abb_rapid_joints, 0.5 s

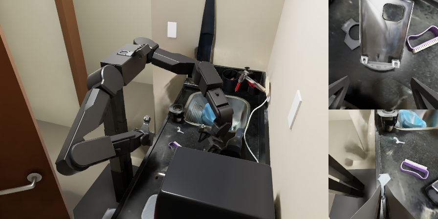R joints -33 69 83 -130 -37 18 14, 279 -117 139, 2 82 -58, 100 -3 -1, 6. L joints 78 2 -103 49 -10 -71 41, 552 -60 103, -44 -32 -84, -57 82 -2, 99. Torso joints 0. Base. Camera 687 -985 959, -29 77 -56, 94 35 0
T_ROB_R: MoveAbsJ [-33.2,68.6,82.7,-130.0,-36.6,18.2,14.2], vmax, fine, tool0;
T_ROB_R: g_MoveTo 6.2;
T_ROB_L: MoveAbsJ [77.6,1.9,-102.9,48.7,-10.1,-71.4,41.4], vmax, fine, tool0;
T_ROB_L: g_MoveTo 99.1;
Set_torso [0.0];
Set_base [0.0,0.0,0.0];

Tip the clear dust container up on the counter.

T_ROB_R: g_MoveTo 2.2;
T_ROB_L: MoveAbsJ [76.9,3.4,-105.7,48.3,-8.8,-69.9,38.3], vmax, fine, tool0;
T_ROB_L: g_MoveTo 100.0;
